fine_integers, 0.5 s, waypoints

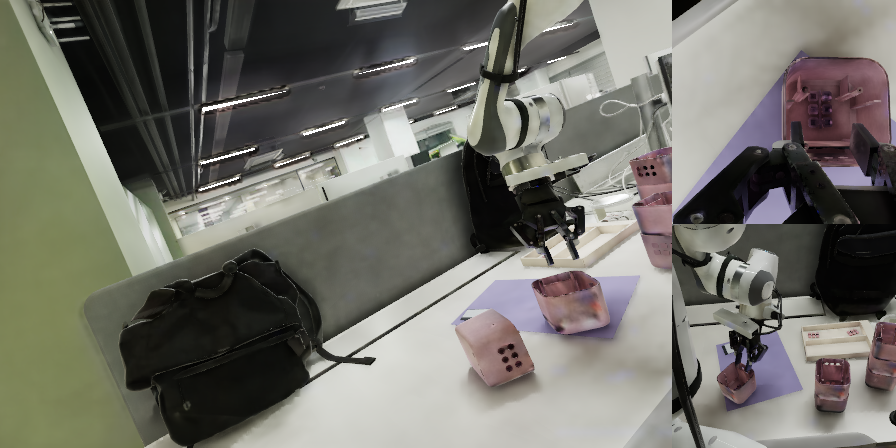R 415 21 126, -33 27 -90, 56 82 4, 36. Camera -83 600 399, 95 -30 -7, -31 -88 -36
41526,2145,12623,-7937,-26089,-2373,3600

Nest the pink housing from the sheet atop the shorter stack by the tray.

38413,1112,12823,-8836,-29994,-673,3558
